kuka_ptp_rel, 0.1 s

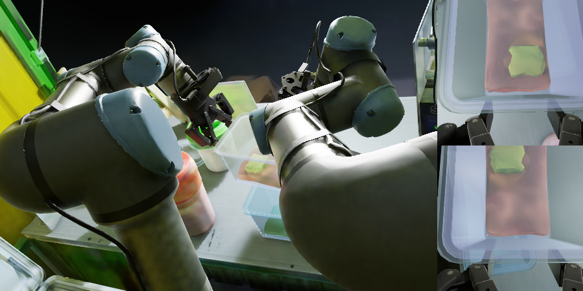R joints -59 -104 -99 -52 109 -51, 559 73 218, 4 39 -92, 99 -12 -1, 61. L joints -60 -109 -85 -93 70 129, 583 286 225, -5 -43 -90, -99 12 0, 60. Camera -100 -229 866, 62 50 -60, 39 -86 -32

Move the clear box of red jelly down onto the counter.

R: PTP_REL {A1 -0.03, A2 -0.56, A3 0.73, A4 -0.20, A5 0.00, A6 -0.02}
R: GRIP(60.2)
L: PTP_REL {A1 -0.01, A2 -0.65, A3 0.84, A4 -0.23, A5 0.00, A6 -0.01}
L: GRIP(60.2)
